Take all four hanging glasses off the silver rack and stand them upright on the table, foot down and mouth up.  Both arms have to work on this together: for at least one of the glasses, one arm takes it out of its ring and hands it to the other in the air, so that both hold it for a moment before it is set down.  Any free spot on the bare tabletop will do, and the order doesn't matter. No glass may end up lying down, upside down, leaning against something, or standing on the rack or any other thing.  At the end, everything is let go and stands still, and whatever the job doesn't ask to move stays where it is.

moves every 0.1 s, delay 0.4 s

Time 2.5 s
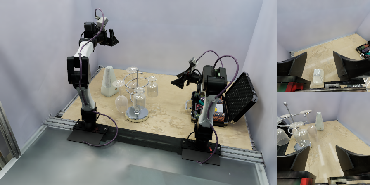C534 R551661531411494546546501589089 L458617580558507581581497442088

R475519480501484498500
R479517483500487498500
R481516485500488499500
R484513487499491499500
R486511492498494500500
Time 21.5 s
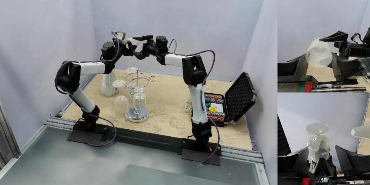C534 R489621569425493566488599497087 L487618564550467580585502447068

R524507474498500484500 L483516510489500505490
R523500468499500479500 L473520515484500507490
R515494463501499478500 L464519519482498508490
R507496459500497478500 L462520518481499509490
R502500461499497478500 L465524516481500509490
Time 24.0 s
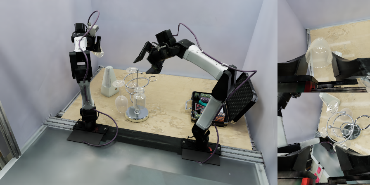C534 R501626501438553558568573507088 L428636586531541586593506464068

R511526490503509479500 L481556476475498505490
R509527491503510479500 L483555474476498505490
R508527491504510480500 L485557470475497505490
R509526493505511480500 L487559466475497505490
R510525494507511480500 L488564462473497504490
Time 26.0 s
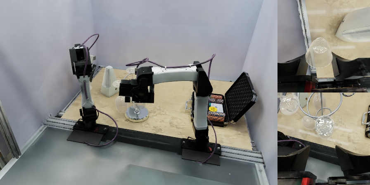C534 R498661477494556582600506503088 L411684569509587549596507471068

R509508512505502492500 L508531475487501496490
R511508514505502491500 L509531474487501496490
R512507515505502491500 L509531474487501496490
R512505513505502491500 L509529474487501496490
R511502510505501491500 L508527476488501497490
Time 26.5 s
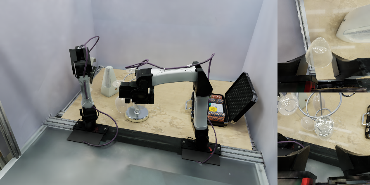C534 R498662477495555584600506502088 L411687569509587549596506471068

R510501508505501492500 L508526476488501497490
R511501508505501492500 L508526476488501497490
R511501508505501492500 L508526475487501496490
R510501507504501492500 L508523477488501497490
R508501506503501493500 L506515483491501497490
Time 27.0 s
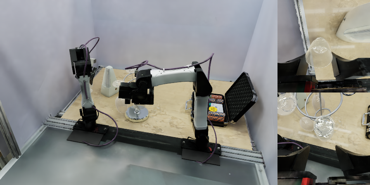C534 R498664479496555584600505502088 L411689568509587548596506471068

R506501504502501494500 L504506489495501498490
R503501502501500496500 L503504490496501499490
L503504490496500499490
L503504490496500499490
R499498499 L503504491496500499490
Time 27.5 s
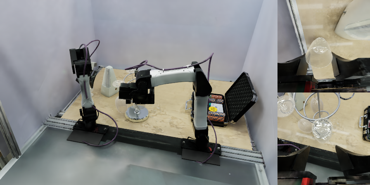C534 R500664480498552585600502501088 L412694565511590542595502470068

R499498499 L503504492496500499490
R499498499 L503504492497500499490
R499498499 L502504492497500499490
R499498499 L502504492497500499490
R499498499 L502504492497500499490
R499498500 L502504492497500499490
L502504492497500499490
L502504492496499499490
R499499499 L502504492496499499490
R499499499 L502504492496499499490
R499499499 L502504492497499499490
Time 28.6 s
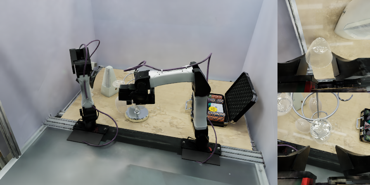C534 R501665481501551586600497501088 L412694565512590542595502469068

L502504492497499499490
L502504492497499499490
R493499505501499504500 L500502497499499500521
R487500509501498506500 L499501502501499500521
R487506517501497506500 L501501499499499499519
R490513523501496504500 L501497502500500499500
R497521528500497500500 L499492502
R498523529500498499500 L498488501502500499500
R499521523499498498500 L496478500503500499500
R499518515499498498500 L495470499504500499500
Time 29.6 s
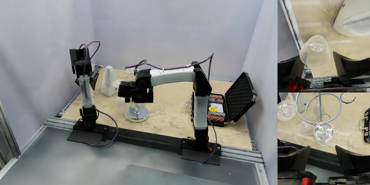C534 R498664484497550586600503502088 L414696561513592537595499469088

R499514507498497498500 L494467502506499500500
R498511501498497499500 L491461508510499501500
R498510498498497499500 L490460513512499502500
R499510497498498499500 L490462515512499503500
R500510497498498498500 L490465516512499503500
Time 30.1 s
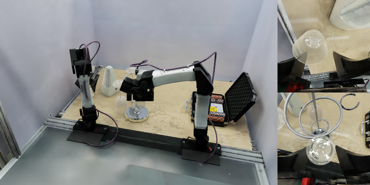C534 R500669495500548588600502499088 L415696555516594529595493469088

R500511497497498498500 L490468515511499503500
R500511497497498498500 L490471516511499503500
R500510497498498499500 L489471517512498503500
R500507498 L488470519512498504500
R499503499 L487468519513498504500
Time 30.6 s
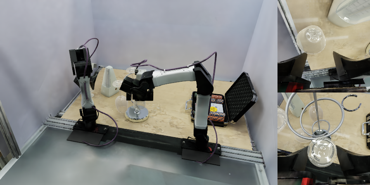C534 R500669495499548588600502500088 L414690553516594530595494469088

L488470520513498504500
R499497500 L488473519513498504500
R500497500 L490475518512499504500
L490476518511499503500
L490477518511499503500
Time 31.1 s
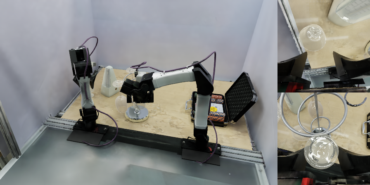C534 R500672495498550587600500502088 L414688553516594531595494469088

L490477518511499503500
L491480517510499503500
L495486513508499502500
L498493509505500501500
L499499505
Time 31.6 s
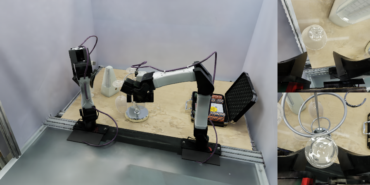C534 R500671495498550587600501502088 L413686553515594532595495469088

L500501503
hold
hold
hold
hold
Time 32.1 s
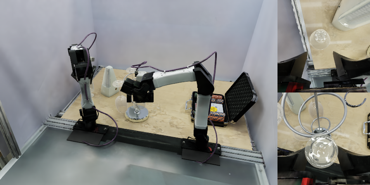C534 R500671495498550587600501502088 L411681557512591540595501470088

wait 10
R500500500500501500466
R500500500500501500466
R500500500500501500475
R499500500500501500487
R499500501500501500487
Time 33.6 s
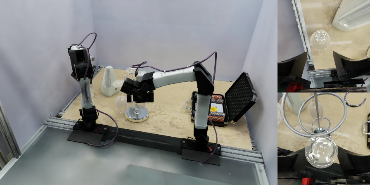C534 R500671495498550587600501502083 L411681558512590541595501470088

R498500501500500501487
R499500500500500500490
R501501500500500499490
R502496500
R504491501501501498490
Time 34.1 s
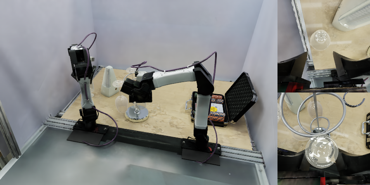C534 R500672494499550587600500502067 L411681558512591541595501470088

R503488496
R502487492
R504491487
R505496482502500500490
R506498480 L502500497499500499500
R507497480503501500490 L504501496498500498500
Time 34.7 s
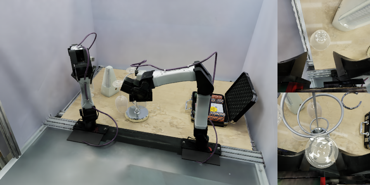C534 R501670494500551586600499501068 L411681558512591541595501470088

R510496477503501500490 L510498494497499495500
R512495473503501499490 L516496492496497493500
R514494471501501500490 L526487490494493488500
R516492471499501500490 L533479489492490485500
R522490483495502503490 L541471491491489482500
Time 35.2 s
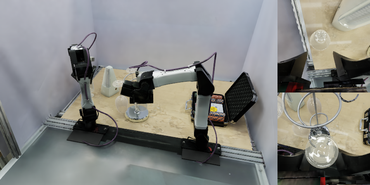C534 R502669487499552585600499501068 L411681558513591540595500470088

R527488493492502506490 L545470490490489481500
R527488500490502508490 L543475488489489482500
R533488505489502510490 L544477487488490482500
R537495509487501509490 L544476489488490482500
R534502508487499508490 L542475491489491483500
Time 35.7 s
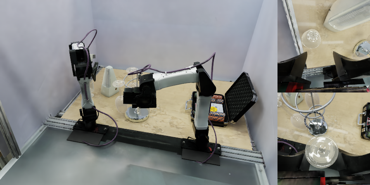C534 R505669478499555584600501501068 L419675556521590537596486477088

R529502508488496511490 L544474493489491483500
R522500508491494513490 L545473493489491483500
R517500509493494514490 L544474494489491483500
R513498511496493515490 L545473495489491483500
R508497512499492517490 L545473496488491483500
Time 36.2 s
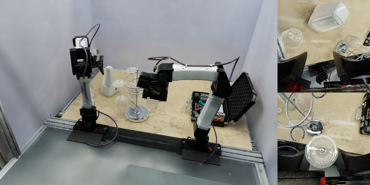C534 R518662482495565576598517493068 L434666555535588531594466489088

R505496513501491517490 L544473497488492483500
R502492514505491517490 L545472500490492483500
R497488516508491518490 L544472503491492483500
R495487518510491518490 L545471505492492483500
R494484521513492517490 L546470506491492483500
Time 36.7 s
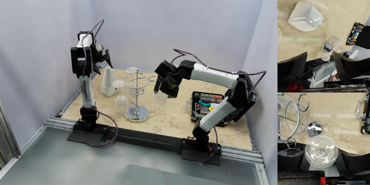C534 R530660488484568572593534489068 L449657555548584526586450501088

R494479523516493517490 L546470506491492483500
R492476523518492516490 L544471506491493483500
R493473526520493516490 L544470506491493483500
R494472528521494514490 L545469506490493483500
R494471527522495513490 L543470506490494483500
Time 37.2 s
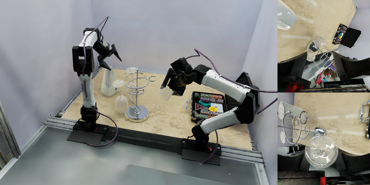C534 R537657494473559576585552490068 L464649557561576522576436513088

R495467529524496513490 L544469504489494483500
R497464531526497514490 L544468504489494483500
R498464531525497513490 L541469503490495484500
R501464534525499512490 L542468502489495484500
R503464537524501512490 L543467501488496483500
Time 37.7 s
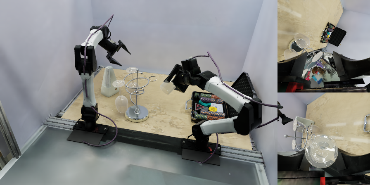C534 R541652503469542585577564496068 L480641559572567518562426527088

R502468534523501510490 L539470502489496485500
R502472538521502511490 L539469500487497485500
R500473540521503513490 L539468499486497485500
R499471538520502513490 L535470498487498486500
R496469540522503516490 L535472496488499488500
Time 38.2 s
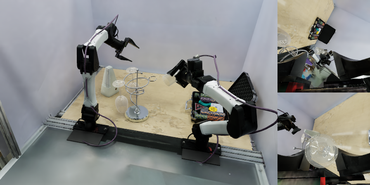C534 R547646515474523594569573501068 L494633559581557513548422541088

R494466541523503518490 L533474495489499489500
R492466533522502517490 L527477496492500490500
R488460532524502519490 L522485497495499493500
R484456531526502521490 L518491500497499496500
R486457526525502518490 L513496501498499498500
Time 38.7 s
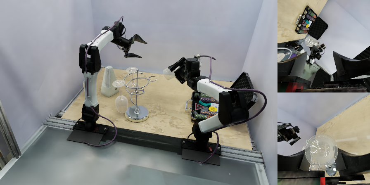C534 R548647532482514597562579500068 L507626558588547507536425556088

R480453523526500519490 L513501500
R479442518528499519490 L512502500
R479433517530498519490 L512502500501500499500
R479432513530496517490 L509504501
R482433506529495515490 L506505502
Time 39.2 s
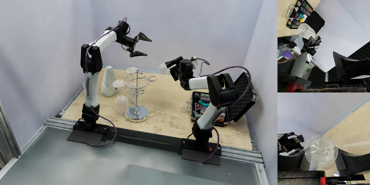C534 R545649547488503599549587504068 L514623557590543504531428562088

R484438500527494512490 L504506503
R485443497524494510490 L504506503
R486448495522494509490 L504507503
R486453493520494508490 L503506503
R487459493517494506490 L502505502
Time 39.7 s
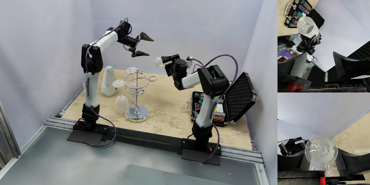C534 R540644556490488599537592515068 L517622556591541503531427561088

R488464494515494505490 L501502502
R489466496514495504490
R490468495514495504490
R491469493513495503490
R492469490513495503490
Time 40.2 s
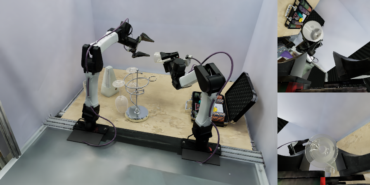C534 R537637559490477597530592525067 L517623557591542504531428562088

R493467489513495503490
R493467489513495503490
R493467489513495503490
R493469489512496503490
R494474490510496502490
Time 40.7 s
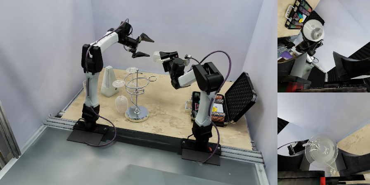C534 R536637561490476597529592526067 L517624557591542504531428562088

R495480492508497502490
R497486494505498501490
R499491496503499501490
R500495498
R501498499
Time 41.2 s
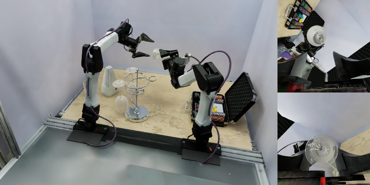C534 R535632560489469594527591533067 L518624557591542504531428562088

hold
hold
L504500504502499499500
L508501509503497498500
L517508511503496497500
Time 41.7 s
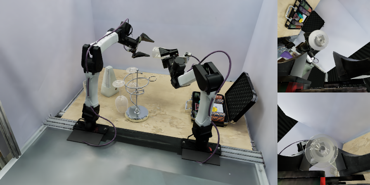C534 R534629559487465593525589537067 L518624557591542504531428562088

R500503501 L521514512502495497500
R500503501 L519517511501496498500
R500503501 L517513509501497499500
R500503501 L514509508
R500503501 L513510505500498500500
R500503501 L512511503
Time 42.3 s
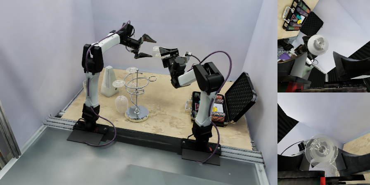C534 R534628558487464593525589538067 L522626558591540506529426561088

R500502501 L510512503
L507511504
L506511503499499501500
L507510502
L508511501499500501500
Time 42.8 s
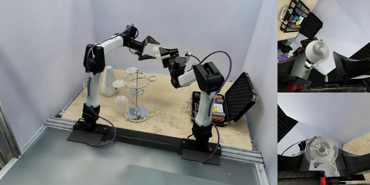C534 R534629558487465593525589537067 L527628559592539506528426561088

L506509501
L503507502
L501505503
L500504503
L500504503
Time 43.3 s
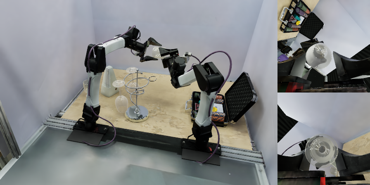C534 R534629558487465593525589537067 L530630559591540505528427563088

L500504503
L500503502
hold
hold
hold
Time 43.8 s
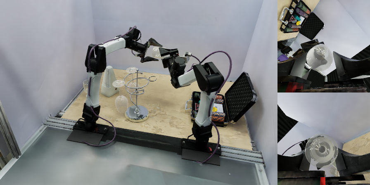C534 R534629559487465593525589537067 L531632559591540505529428563088

hold
hold
L499500500500500500465
L499500500500500500465
L499500500500500500475
L499500498500501500488
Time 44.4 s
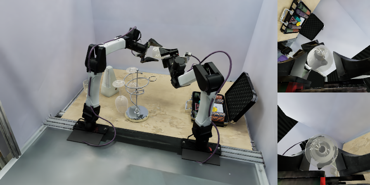C534 R534629559487465593525590537067 L531632559591541506528427563088

L499500498500501500488
L499500498500501500488
L499500498
L500500498
L500500498
L499500498
R501499499501500500522
R501499499501500500522
R501500500501500500519 L500500498
R500505501 L501495499
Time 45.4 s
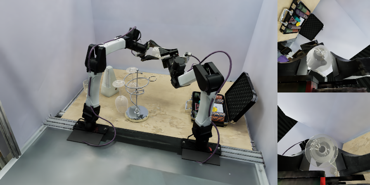C534 R534629559487466593525590537068 L531632560591540507528427563067

R500506501 L501495500
R500505501 L500494500
R500505501 L500495500
R502503501499501500500 L501495500
R503501501500502500500 L501495500
